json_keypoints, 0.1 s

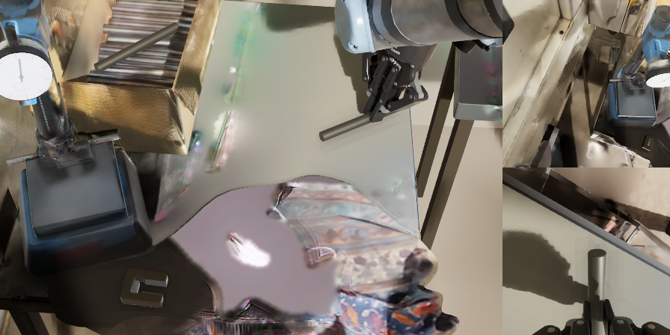R 561 -379 24, -6 28 -96, -98 -18 0, 14. L 373 223 428, 47 -2 -88, 0 -100 2, 88. Camera -129 20 867, 60 -18 -78, -29 -96 0
{"right": {"points": [568.1, -412.8, 138.7, 578.4, -375.6, 23.8, 544.6, -381.8, 23.9]}, "left": {"points": [316.3, 224.9, 533.6, 373.3, 169.2, 429.0, 372.9, 276.8, 426.8]}}

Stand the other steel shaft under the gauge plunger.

{"right": {"points": [561.1, -397.0, 200.3, 569.3, -362.0, 85.4, 549.9, -366.7, 84.3]}}
